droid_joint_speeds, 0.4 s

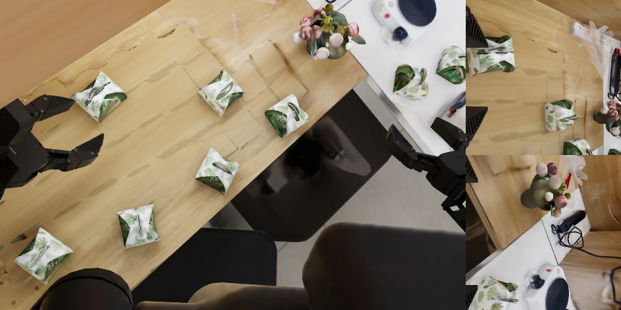R joints 27 -10 -34 -154 -6 68 43, 378 -336 130, 79 24 -57, 27 -96 -3, 108. L joints 51 31 44 -145 22 37 -51, 295 287 107, 56 -54 -63, -70 -72 -1, 70. Camera 112 215 841, 20 -25 -95, 6 -96 27

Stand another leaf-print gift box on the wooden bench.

[0.00, 0.00, 0.00, 0.00, 0.00, 0.00, 0.00, 0.00, 0.67, -0.11, 0.17, 0.08, -0.05, -0.90, -0.26, 0.35]
